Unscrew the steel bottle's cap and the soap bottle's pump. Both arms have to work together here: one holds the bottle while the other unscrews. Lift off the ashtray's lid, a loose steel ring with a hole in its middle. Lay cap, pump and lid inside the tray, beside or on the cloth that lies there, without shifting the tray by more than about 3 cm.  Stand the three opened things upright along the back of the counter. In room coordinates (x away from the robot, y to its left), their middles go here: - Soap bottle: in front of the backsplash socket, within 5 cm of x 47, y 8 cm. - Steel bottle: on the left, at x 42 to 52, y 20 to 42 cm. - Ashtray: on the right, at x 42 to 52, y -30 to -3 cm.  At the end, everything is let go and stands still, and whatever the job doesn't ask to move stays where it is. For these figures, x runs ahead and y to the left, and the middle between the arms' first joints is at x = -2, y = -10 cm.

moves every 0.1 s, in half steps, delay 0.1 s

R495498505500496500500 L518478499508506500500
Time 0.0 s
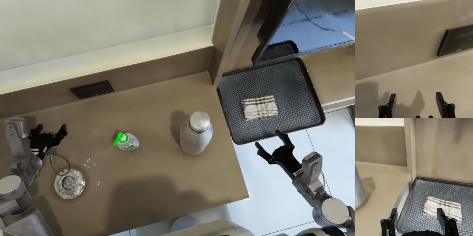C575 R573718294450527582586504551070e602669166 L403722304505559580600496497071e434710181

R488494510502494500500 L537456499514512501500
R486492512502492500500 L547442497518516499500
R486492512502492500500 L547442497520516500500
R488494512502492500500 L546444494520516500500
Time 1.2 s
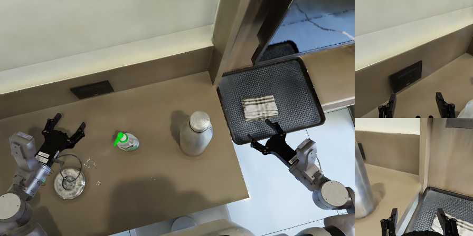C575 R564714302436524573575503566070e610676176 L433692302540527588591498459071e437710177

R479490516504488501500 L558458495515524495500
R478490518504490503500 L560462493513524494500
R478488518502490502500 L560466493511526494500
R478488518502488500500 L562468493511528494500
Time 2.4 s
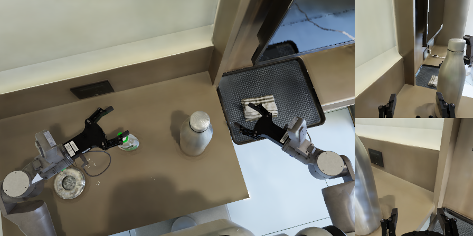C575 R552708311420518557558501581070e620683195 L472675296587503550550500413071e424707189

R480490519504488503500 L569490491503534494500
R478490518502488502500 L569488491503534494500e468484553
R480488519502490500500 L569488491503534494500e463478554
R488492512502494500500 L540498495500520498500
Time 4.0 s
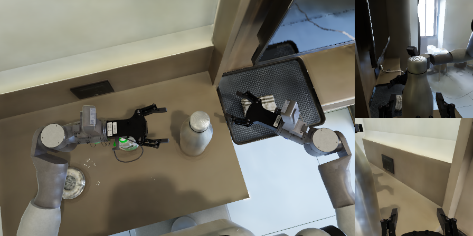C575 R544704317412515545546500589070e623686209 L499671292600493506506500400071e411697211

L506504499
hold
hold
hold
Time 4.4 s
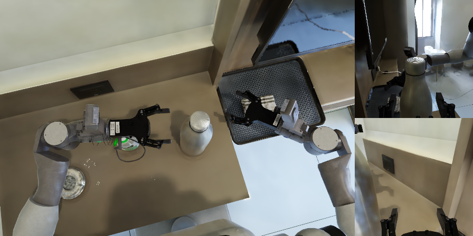C575 R544704317412515545546500589070e623686210 L500671292600493505505500400071e410696211

hold
L521498498500490500500
L543496496500478500500
L559496487500478500500
L561496487500482500500
L556496494500492500500
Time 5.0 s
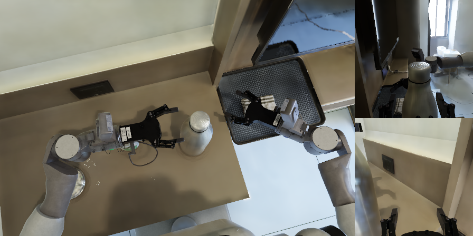C575 R544704317412515545546500589070e623686210 L511670292597494522522500402071e413699208

L549496499
L542496506
L538496505
L522500504500500500460
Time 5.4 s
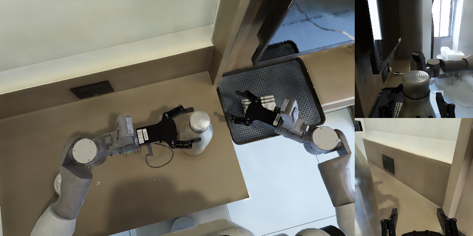C575 R544704317412515545546500589070e623686210 L518670293597493522522500402071e416701209

L508500501500500500460
L500502502500500500460
L500502502500500500460
L500502502500500500460
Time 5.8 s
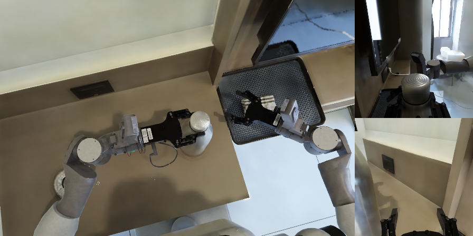C575 R544704317412515545546500589070e624686210 L519670293597493521521500402045e417702210

L500502502500500500460
R486480497499496496500 L495486505500496500490
R471460494497494493500 L492472509500492500490
R461438493500492492500 L483474515500482500490
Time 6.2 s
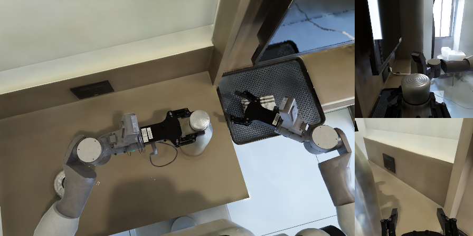C575 R542701317412518543544501590070e625685212 L518669295597495525525499403045e417702209

R457436490500490490500 L476478518502476498490
R461438493500490492500 L475486514502476498490
R461440493500490492500 L475488514503476496490
R460438495500490490500 L475486516503474496490
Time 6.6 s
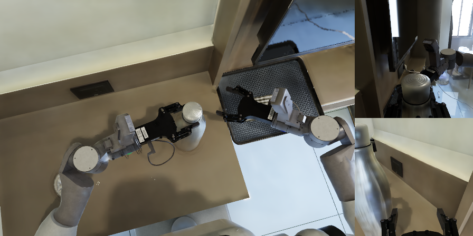C575 R533688315410526536538502593070e629681220 L512668300590495544544499410045e417703204

R459436492500490490500 L477488516502476498490
R459438492500492490500 L477486514502476498490
R457436492500490490500 L477486516502474498490e521514473
R459438492502490490500 L479486514503476496490
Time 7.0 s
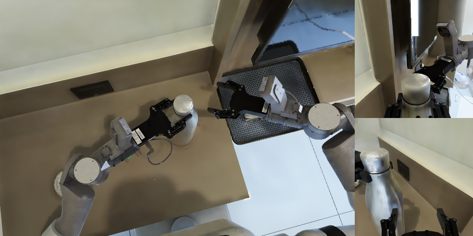C575 R525677314410533530532502595070e631675232 L507668305579496561561500420045e420705198

R460438495502490490500 L479484514503478496490
R457436492500490490500 L474484518505476497490
R460438495502492490500 L477484516505476497490
R464440495504492491500 L479484514503476496490
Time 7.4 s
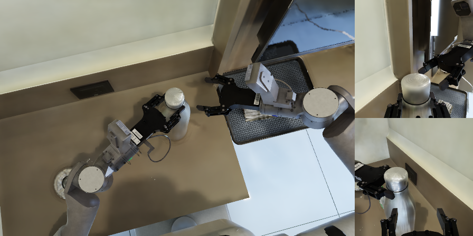C575 R516666312411540523526502597070e632668246 L501668310567495574574500433045e424707195

R466444496504492491500 L484484511502478498490
R471446501503494493500 L486484510502482498490
R474452499503494496500 L491484506503488496490
R482466499 L496484501503492496490
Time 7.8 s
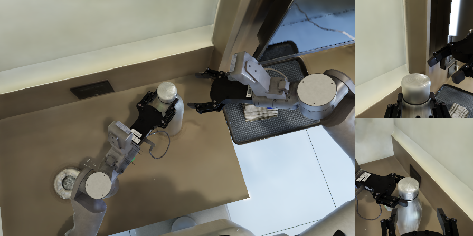C575 R511658311413544520522501597070e629665257 L498668313557496582582500443045e427709194

R484474497502496500500e491488525 L493484503504490499490
R486480497500496498500e494482523 L491484504504488499490
R490482500 L491484504503490496490
R492482500 L495484503503492496490
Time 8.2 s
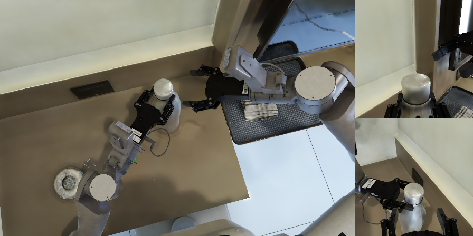C575 R509654311413545518520500598070e626663262 L496668314551495586586500449045e429710193

R490484498500498498500 L493484503504492499490
R490486498e497482516 L494486501504494499490
R490484498e500476512 L494486501502494498490
R496488501502498498500 L495484503502492498490
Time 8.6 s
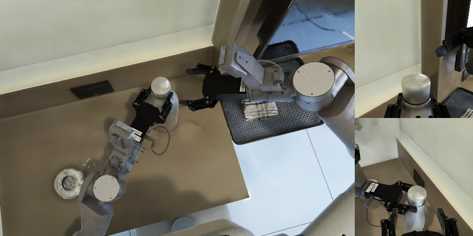C575 R507652310413546517519500598070e625662264 L494669316546496588589500454045e431710193

R496492501 L498482500505496497490
R498496502 L503482496
L501484496
L501488496
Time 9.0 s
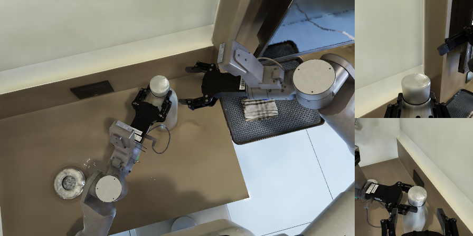C575 R507651310413547516519500598070e625661265 L494668316544495589590500456045e432711193

L501486496
L501486496
L500488498
L500490498
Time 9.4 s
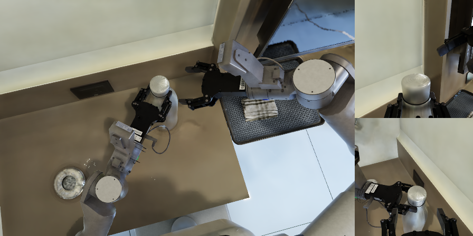C575 R507651310413547517519500598070e625661265 L494667316545494589589500455045e432711193

L500494500
L500496500
hold
hold
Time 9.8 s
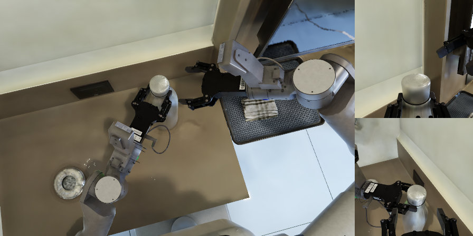C575 R507651310413547517518500598070e623662266 L494667316545493589589500455045e432711193

hold
R486508499498514500500
R474514499498528500500
R466518487500528500500
R465516489502528500500e478512520
R462518495500522500500e483490523
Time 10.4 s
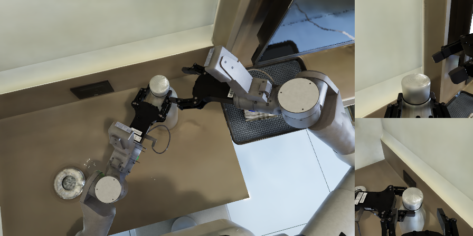C575 R501654311419546535540501592070e618667269 L494667316545493589589500455045e432711193

R463524501501518496500
R464520507502508498500
R467514504e487490516
R480510507e504476509
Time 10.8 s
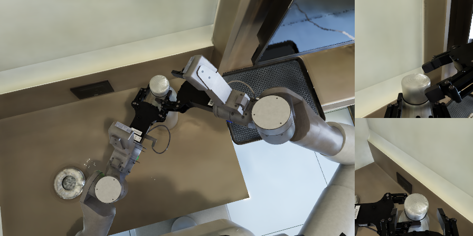C575 R494659313422547541547500588070e614667274 L494667316545493589589500455045e432711193

R488508508
R488508508
R486508508
R489506506e501484504
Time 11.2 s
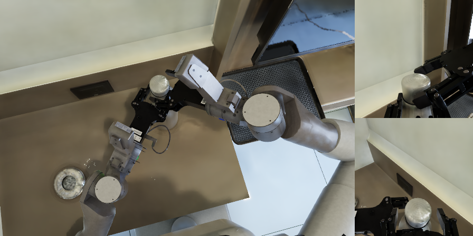C575 R492661314422547542547500588070e614665275 L494667316545493589589500455045e432711193

R495502503500500502460e507482503
R502500502500500500460
R502498500500500500460
R500500498500500500460
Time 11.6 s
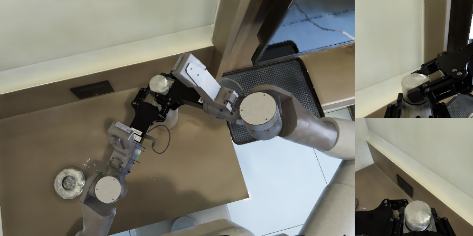C575 R491661315422547542547500588045e614664276 L494666316545493589589500455045e432711193

R500500498500500500460
R500500498500500498460
R500500498500492498490 L502500498500516502490
R500498498500484500490 L502500498500532502490
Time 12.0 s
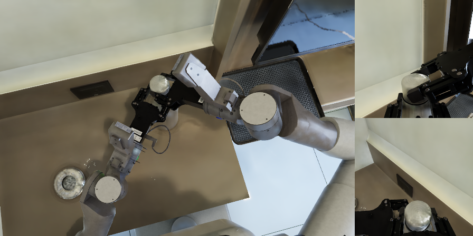C575 R491661315422547540545499589045e615663275 L494666316548493587587500451045e430710194

R500498500498480502490 L500500500500538502490
R500500500498480500490 L500500500500538500490
R500498500500480500490e515474497 L500500500500538500490
R498498500500482500490e513474498 L498500500500538502490
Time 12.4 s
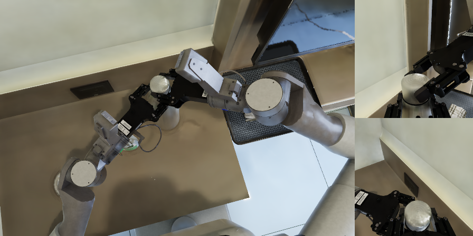C575 R491661314416547526530500596045e617661274 L495666315573493568568499427045e420705200

R500498500500482500490 L500500500500538502490
R498498502500480502490 L500500500502538500490
R500498502500480502490 L500500500500538500490
R500498502500482500490 L500502500498538500490
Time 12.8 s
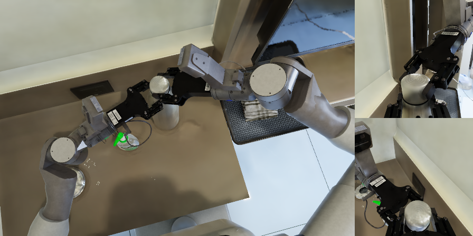C575 R491661314413547515517500599045e618658274 L495666314588493548548500412045e415700209

R500496502500482500490 L502500500500538500490
R497496504500482500490 L500500502500538500490
R499496506500482500490 L499500504498538500490
R499496506500482500490 L501500504498538500490
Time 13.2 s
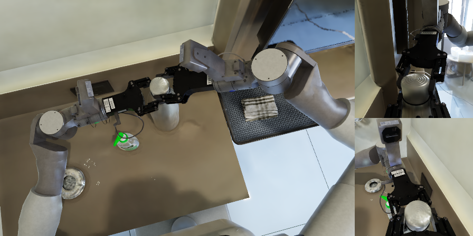C575 R491661313412548502502501600045e617656276 L495666313597493521521501402045e414695220

R499490506502490502490 L501500504498522500490
R497486506 L501498506
R498484502 Le480482500
R498488502 Le476480500
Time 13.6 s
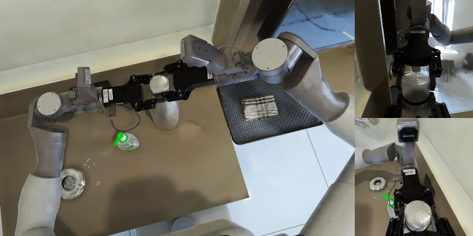C575 R492659313412547498498500600045e616655277 L495666314599493512512501401045e413691227

R498492502 L500506498
R498496500
R498496500
R498496500
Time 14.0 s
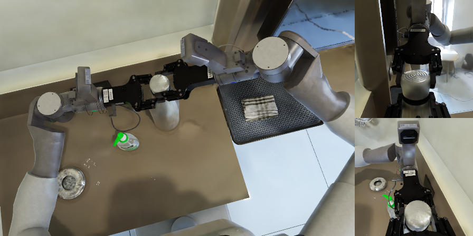C575 R491659313412547498498500600045e616655277 L495666314599493512512500401045e412690227

R498496500
hold
hold
hold
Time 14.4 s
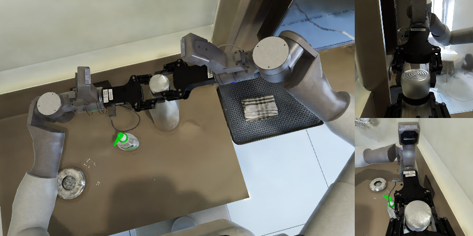C575 R491658313412547498498500600045e615654278 L495666314599493512512500401045e411690227

hold
R500470500
R500442500
R522444502502506500490
R548464503500512500490 Le486486499
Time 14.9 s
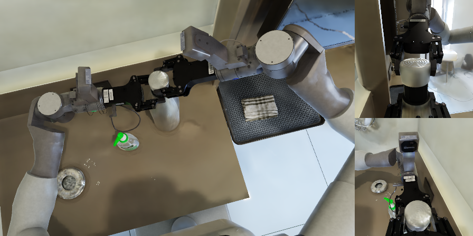C575 R494650313412547500500500600045e617653276 L496666313599493511511500401045e410689226

R566494506500516498490 L486498512500482500490e474492475
R570514505500518498490 L474502521500466502490
R559546501498510498490 L471500515500462500490
R545564500 L473498511500464500490
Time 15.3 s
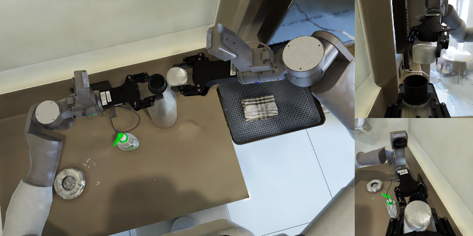C575 R504651314412546508508499600045e624651269 L492666317595494530530500405045e407690220

R531578500496496497490 L473498511500464500490
R521582496496492497490 L471498513500462500490
R517584497496492497490 L468500510498462500490
R519582497496494497490 L466500508500464500490
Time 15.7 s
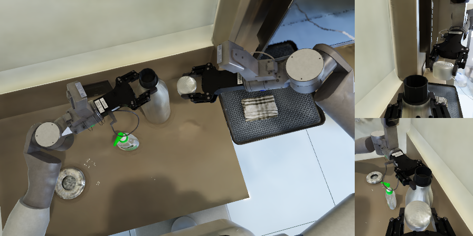C575 R509666313411546503503498600045e629653262 L485666321581494558558500418045e405693208

R519582497496494499490e505520483 L462500507500464500490
R517582497496492499490e503524486 L458500506500462498490e511518453
R515582497494492499490 L452500505500462500490e515518454
R515582495496492497490 L449498503500464498490
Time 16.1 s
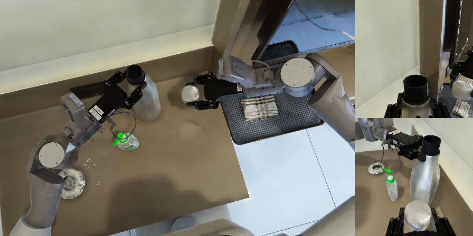C575 R511679313411546498498499600045e630656260 L477666323565494576576500435045e406695200

R519582495496492497490 L441496501500464498490
R520580493496492497490 L437498498500462500490
R523580494496492497490 L434498496500466500490
R526578493496492497490 L434498492500470500490
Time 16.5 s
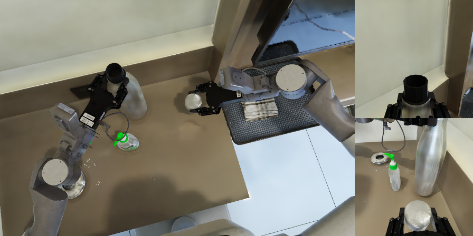C575 R514694313412547493491498600045e629658259 L464665324543494590590500457045e408697192

R531576496496494497490 L430500491500472500490
R536574494496492497490 L430500491502474500490
R542572494497492495490 L431498489502476500490e510504467
R544570492497494495490 L431496487500478500490e510504469
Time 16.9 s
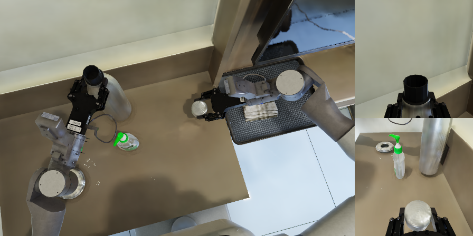C575 R521707312413547487485499599045e629660259 L449665322525494597597500474045e409697185

R550564491499494496490e503516486 L430498485500480500490
R556562492497494495490e503514486 L428498484502482502490
R554558494496496497490 L430498485502482502490
R558556493499496496490 L430498485500482500490
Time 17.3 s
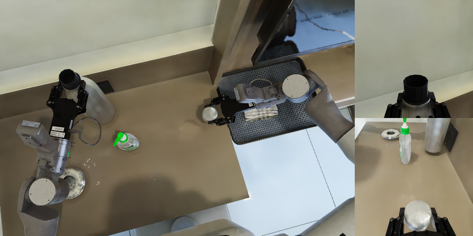C575 R530718311414549484480499598045e629662257 L435665319512494599599500488045e411696179

R563554489499494494490 L432498485500484500490
R565550492497496493490 L432496485502484500490
R566546494497496495490 L430496485502484500490e510500478
R571546493499496494490 L428500484500482500490
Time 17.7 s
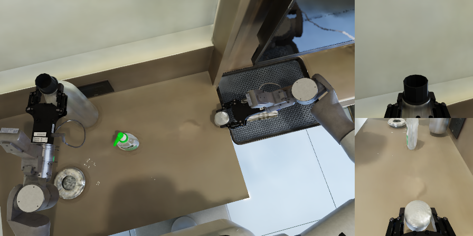C575 R542727310416550480476499597045e630663256 L421665316501494600600500499045e411695174

R569544493499496494490 L428500484500482500490
R569544491499496494490 L428500484500484502490
R569544491499496494490 L426500484500484502490
R569544491497496493490 L428498484502482500490
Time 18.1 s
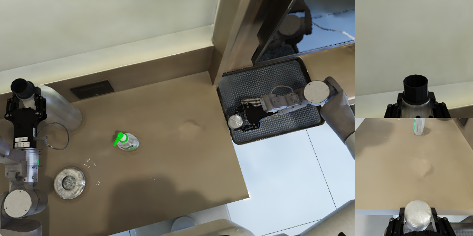C575 R555734308418553477472498596045e630663255 L407665313490494599599500510045e413695171

R556548492 L429500487502484500490
R546552492498498498490 L431502487500484500490
R530550491 L447510490500488500490e511506496
R520546493 L469516492502492500490e513508494
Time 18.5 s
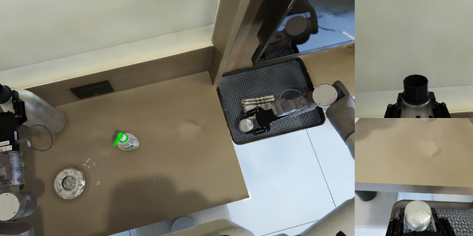C575 R563743308419554476471499596045e628666256 L394666310480494598598500520045e414695169

R509544494e487510514 L486522497
R507544493e487510516 L494522499
R504524499 L500516502
R504508501 L500506502
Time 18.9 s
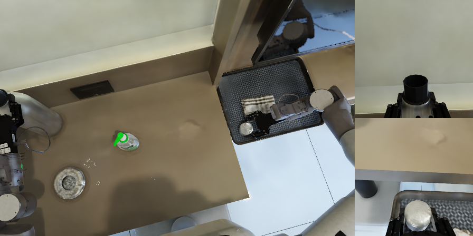C575 R564750307420554475470500596045e626669258 L392669310478493597598499522045e416696168

R504502501500500498515 L502502502498500502526
R504502499498500498515 L502502502498500502526
R505502497498500498513 L502502502500500500523
R505502497 L500508502498500500506
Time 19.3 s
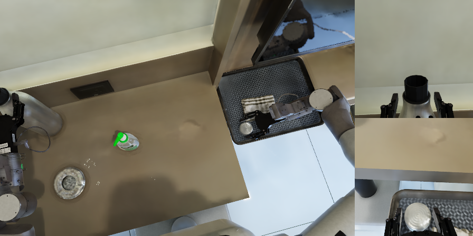C575 R564750307420555475471500596058e626669259 L393668310478493597598500522069e416696168

R502502498 L500508500
L498506500
hold
hold
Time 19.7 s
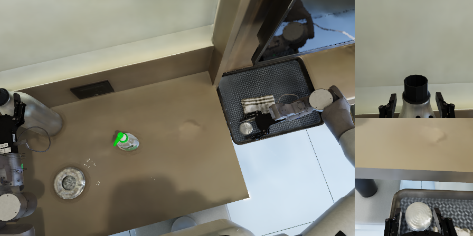C575 R565750307420555475470501596058e627667258 L392669309478494597598500522070e417695165

hold
R500472500 L506502479
R500444500 L510500455
R483432503501502506500 L517500442
R467434502498506512500 L516502438
R474460499499504508500 L509502461
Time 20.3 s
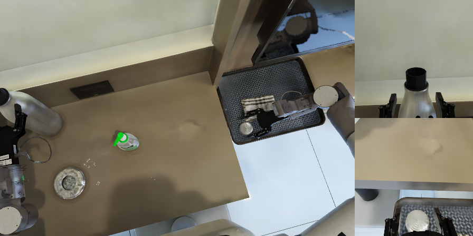C575 R561738307417551476473500596058e629664256 L395670299478494597598500522070e421693157

R467474500498504510500 L513516466498510500500
R449474501497508518500 L520528461496520499500
R435470498496510522500 L516546456490522500500
R434472494494510519500 L514552460488522500500
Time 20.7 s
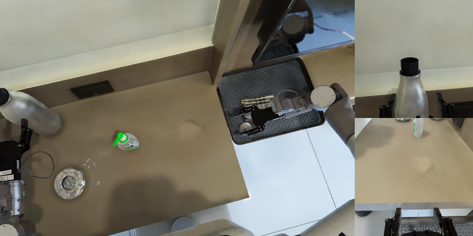C575 R552733308412542480478499598058e630663255 L399675293490497599600500510070e425689149

R436472494494510519500 L514554460490524500500e516472466
R436472494496508520500 L516554460490524500500e513476472
R436472492497508518500 L513554462490522500500
R435472490497508516500 L519552463490524500500
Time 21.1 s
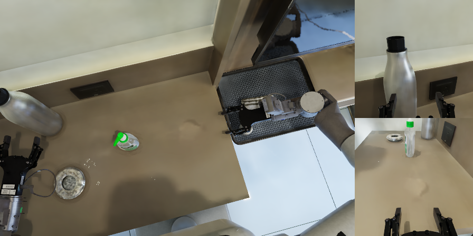C575 R540727307406530486485499599058e630664255 L403685285509504600600500491070e427683143

R435472488497508514500 L525550466489522502500
R435472486498508512500 L528548469491522502500
R436472484498506510500 L538546472493520503500
R436474482499506508500 L539546475491518502500
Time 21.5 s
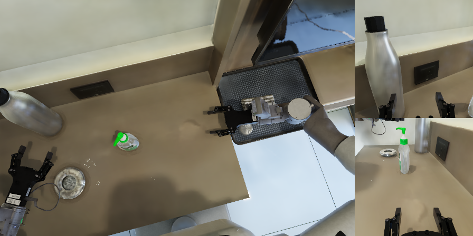C575 R525721306403521493492500600058e630665255 L411696278526511596597500474070e427678140

R434474482499506506500 L551540479492516500500
R435474478499504506500 L552536483494514501500
R435474476499504504500 L561530489496512501500
R438476474498504500500 L565526492496510501500
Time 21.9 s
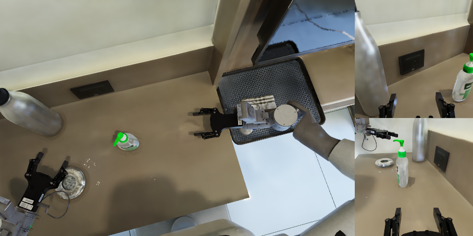C575 R513716302402520497497500600058e629666255 L421703275534515593594500466070e427676138

R436474472498504498500 L566520494498508502500
R436472474500504498500 L566518496e523508494
R434470471502504500500 L567516498498504500500e525510495
R434470471500504500500 L569514499498504498500
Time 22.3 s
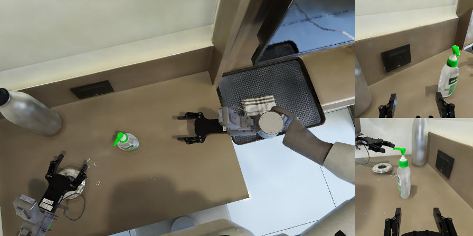C575 R500711298402522501502500600058e627668256 L434708275537518591593500462070e430676137

R438472472500502500500 L565512500498506500500
R439472476500502500500e481532505 L563514500
R445476479500504498500e481534505 L557512499498504500500
R451476481 L551510499
